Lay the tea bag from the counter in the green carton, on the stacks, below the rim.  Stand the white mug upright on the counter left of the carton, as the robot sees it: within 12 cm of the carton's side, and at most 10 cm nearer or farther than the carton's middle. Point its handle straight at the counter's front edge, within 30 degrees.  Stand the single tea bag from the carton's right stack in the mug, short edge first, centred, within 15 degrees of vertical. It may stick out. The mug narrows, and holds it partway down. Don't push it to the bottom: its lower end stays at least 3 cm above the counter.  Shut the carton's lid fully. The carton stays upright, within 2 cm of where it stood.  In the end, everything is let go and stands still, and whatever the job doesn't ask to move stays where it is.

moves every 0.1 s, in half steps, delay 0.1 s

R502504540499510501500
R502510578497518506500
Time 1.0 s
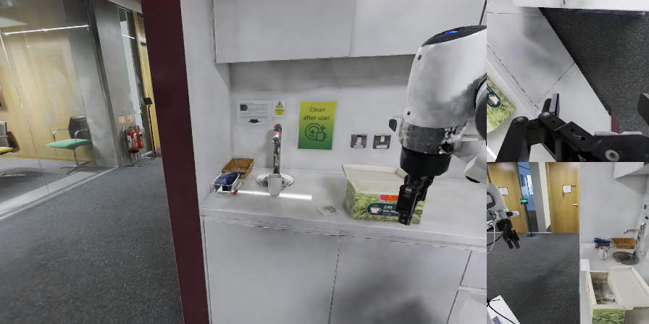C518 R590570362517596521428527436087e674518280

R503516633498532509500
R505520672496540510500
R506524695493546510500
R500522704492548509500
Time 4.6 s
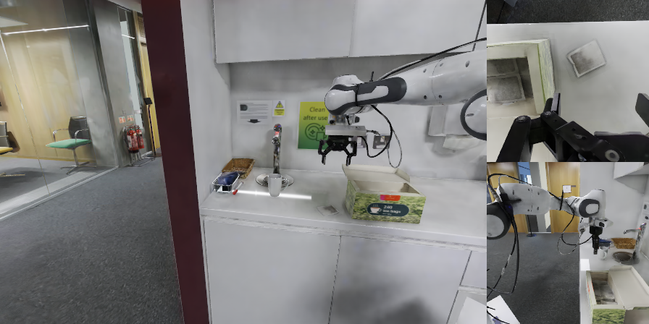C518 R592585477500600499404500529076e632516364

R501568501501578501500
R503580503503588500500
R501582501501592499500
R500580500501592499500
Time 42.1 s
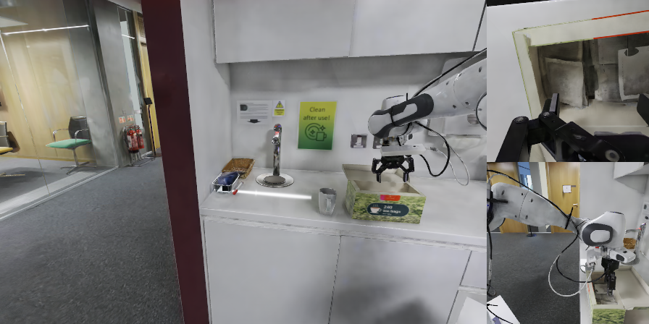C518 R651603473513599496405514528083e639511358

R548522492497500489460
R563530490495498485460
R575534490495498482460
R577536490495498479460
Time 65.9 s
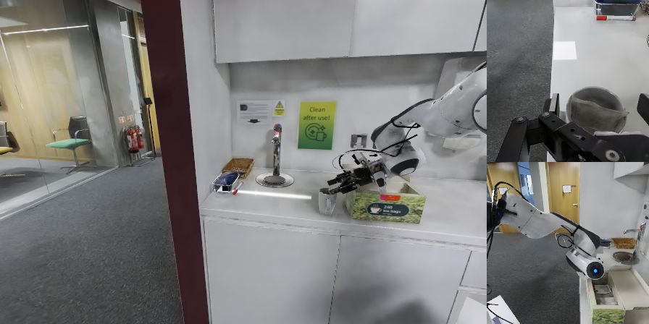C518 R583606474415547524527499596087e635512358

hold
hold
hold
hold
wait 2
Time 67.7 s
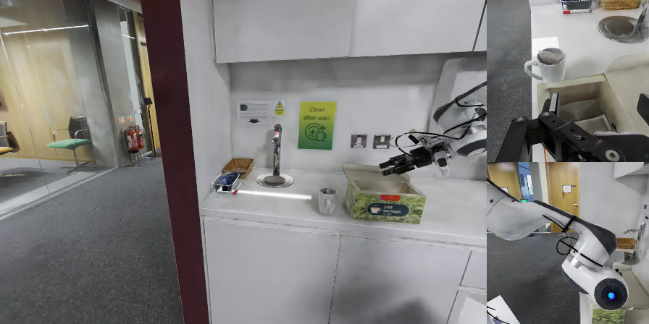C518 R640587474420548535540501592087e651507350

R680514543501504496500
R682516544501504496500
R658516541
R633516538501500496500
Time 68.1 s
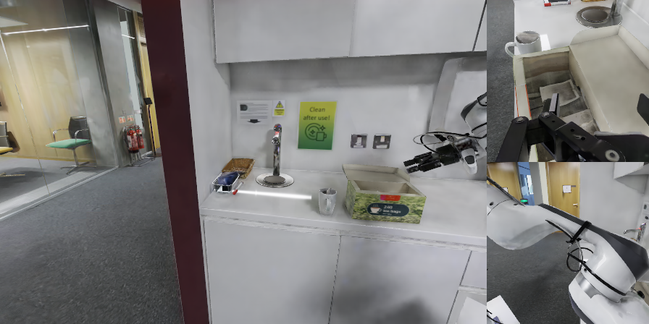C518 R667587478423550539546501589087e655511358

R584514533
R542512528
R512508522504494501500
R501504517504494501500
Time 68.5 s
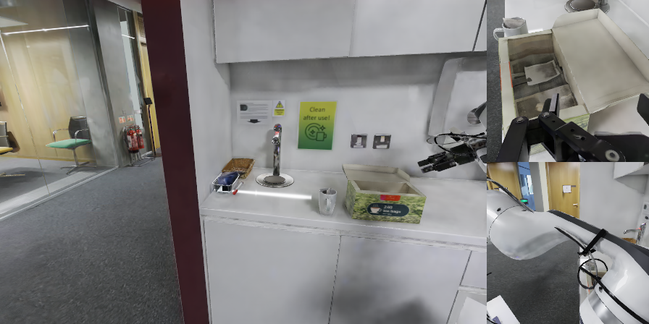C518 R677588480424552539546501589087e658515365

R501502514504496504500
R503502511504498504500
R505502507504498504500
R504502504
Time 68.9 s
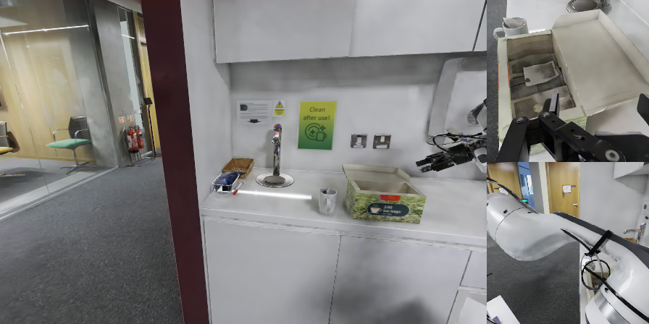C518 R677589482423551538545501590087e658517367

hold
hold
R497496500
R496496499
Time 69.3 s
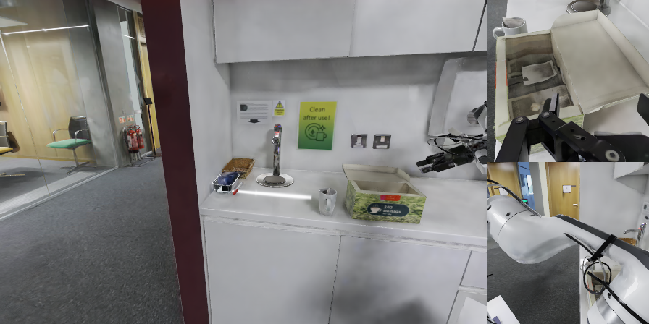C518 R678589482422550538544500590087e659518368

R497496497
R497498497
R497498497
R515508516500502500460
R533518535500502500460
R558534558500500500460
R574554576499500499460
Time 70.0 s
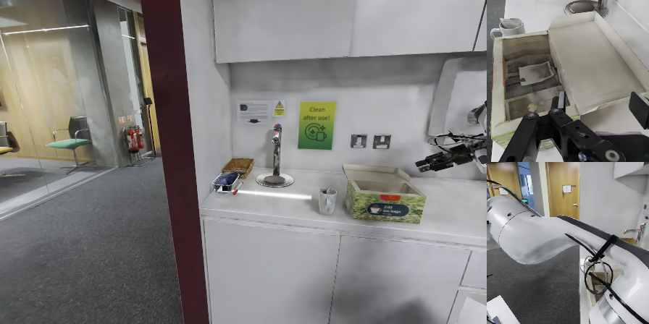C518 R680589485422549540545499589063e660521371

R567586575497498500460
R553614567496498499460
R522628550496496499460
R497632538497496497466
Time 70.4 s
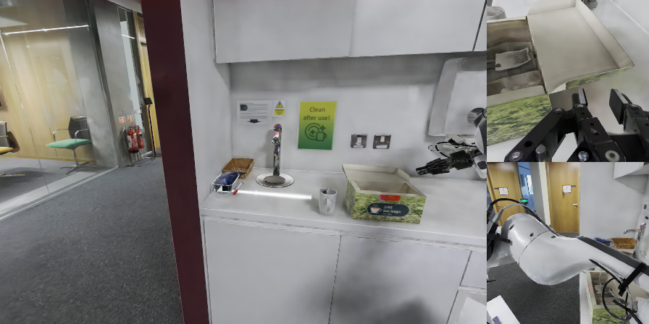C518 R688602493422549540546500589024e665530380

R465596533500498497476
R442560534500500497486
R424524533
R414502532
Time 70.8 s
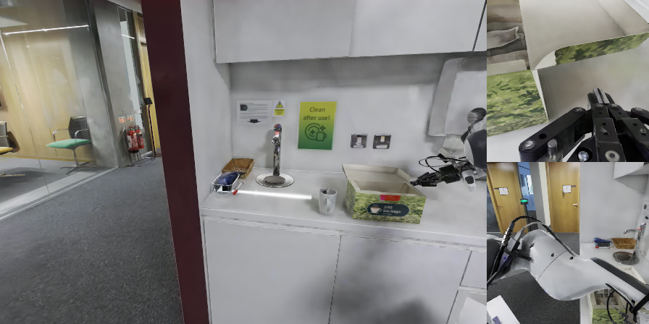C518 R682614497421548537543501590000e665536385

R432468527
R453436525500506497500
R478404509499506499500
R496388499499508499500
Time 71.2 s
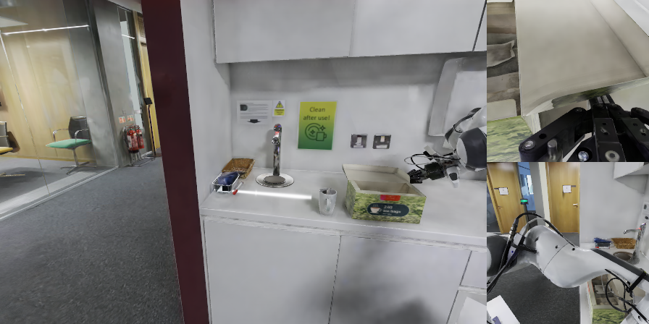C518 R672609502421549537542499591000e661534384

R498386476497506497500
R497392456494504497500
R488408430493502496500
R482422407491502498500
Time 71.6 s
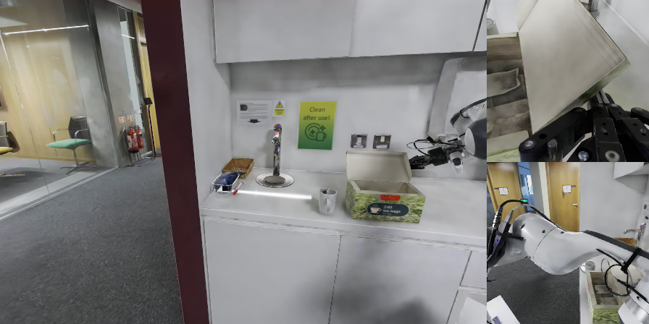C518 R673592501422548539544498590000e660527378

R475444388493502499500
R469462374493502499500
R467486364493502499500
R467506361
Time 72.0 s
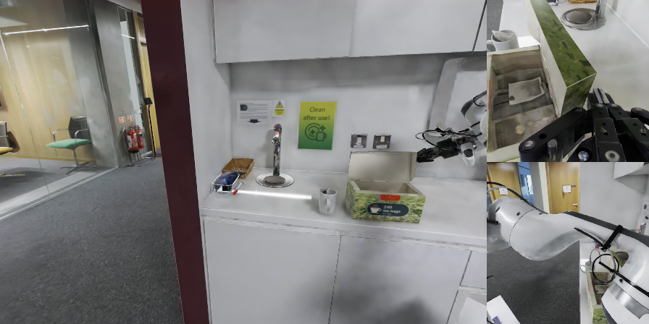C518 R671583488421549538543500590000e659518368

R467530370
R469548377
R473558394
R476562410
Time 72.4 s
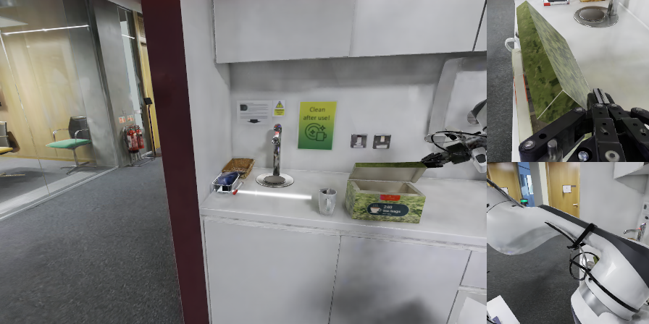C518 R668587473421548538544501590000e657511357

R481560429
R486560441
R489554452500500494500
R491548462500500494500
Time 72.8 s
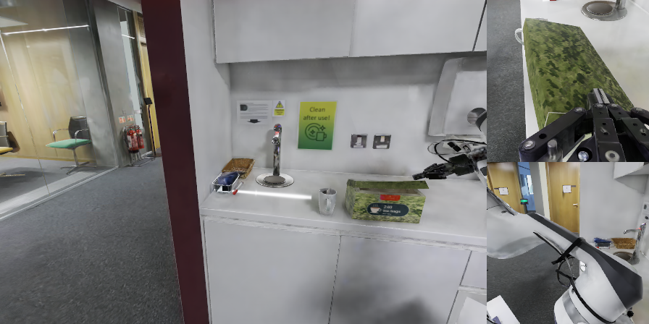C518 R666595466421548538544501590000e657509353

R494536471500500494500
R496530478500502494500
R498520485500502494500
R498514487500502494500
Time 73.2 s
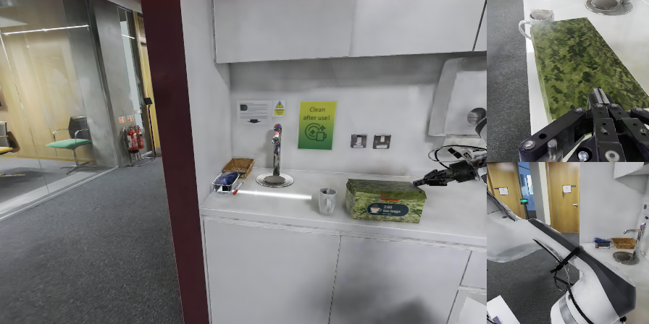C518 R666599464421548538544501590000e657509353

R498510487
R498510487
R498510487
R498510487
R498510487
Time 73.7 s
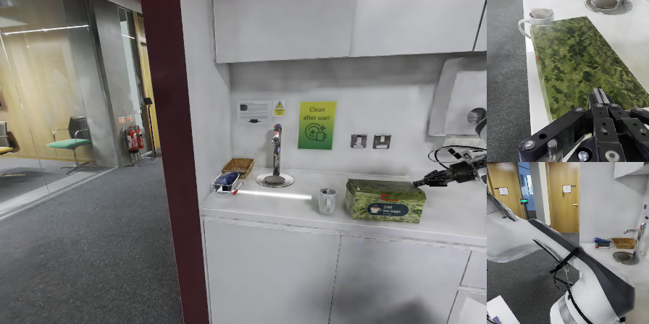C518 R666599464421548538544500590000e657509352

R498510487
R500510489
R498512490
R501512493
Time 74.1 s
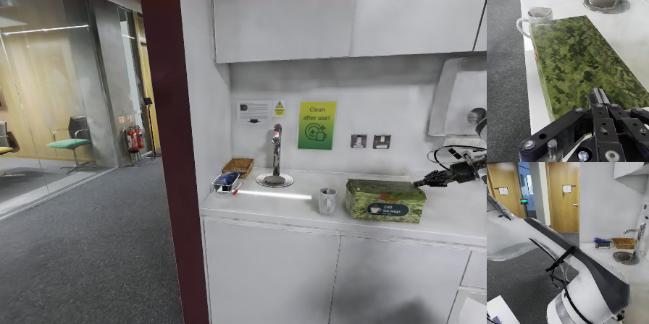C518 R665599463422549540545499589000e657508351

R500512494
R501512496
R501512496
R502484491497498497540
R502458486497498497540
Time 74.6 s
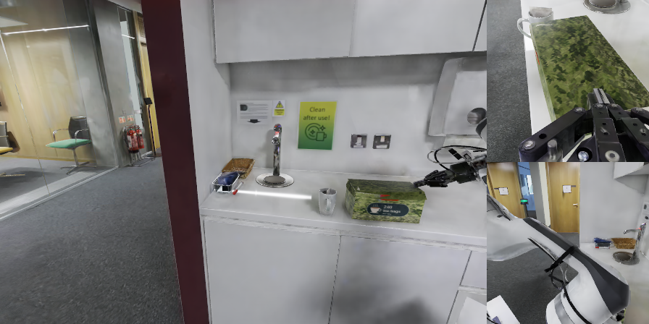C518 R665598463422549540545499589003e657507349

R502420477497498497540
R500386476499502501540
R500374479499504504540
R499378477499504504540
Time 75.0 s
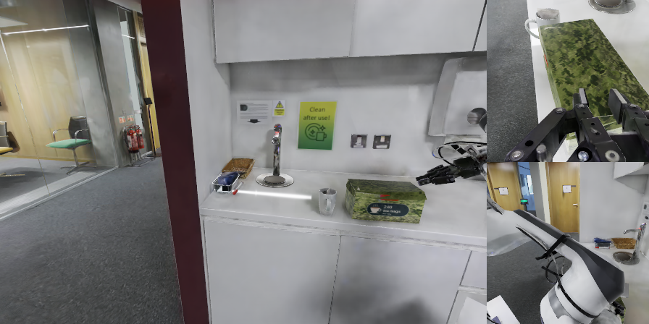C518 R666590459423552538543499590041e657506343

R498412485499504504540
R497446492497502506537
R496470499497502506528
R497484503496502504518
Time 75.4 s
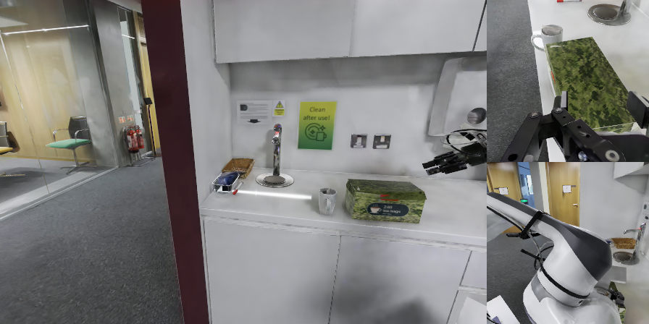C518 R666581456423551539544498590078e657504336

R499486507496502504509
R500482508
R503482508
R503482508
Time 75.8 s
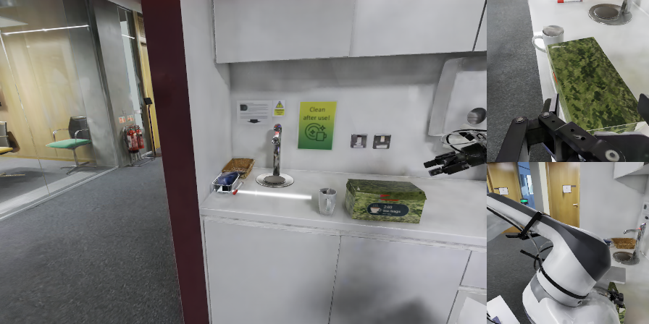C518 R665581456423551539545500589087e657504335

R502484507
R502490504
R500496503
hold
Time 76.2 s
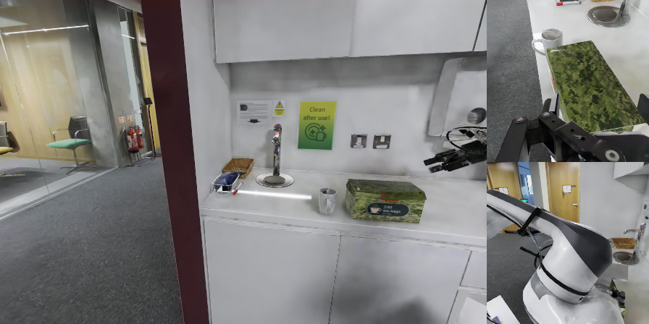C518 R665578457423550539545500589087e657504335

hold
hold
R503502503
R503502503
R503502503
R503502503
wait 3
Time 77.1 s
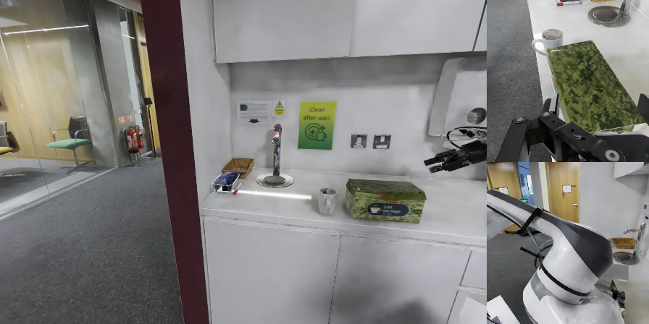C518 R666579457422550538545501589087e657504336

hold
hold
hold
hold
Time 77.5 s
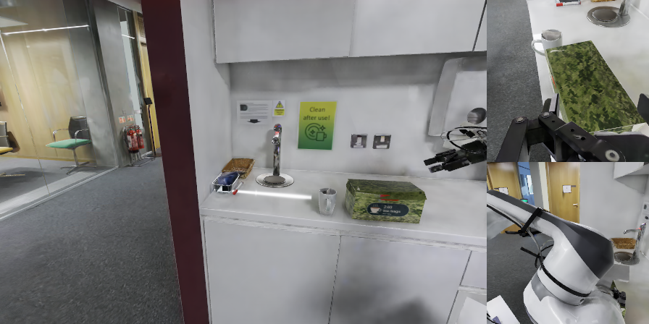C518 R666579457422550539545501589087e657504336

hold
hold
hold
hold
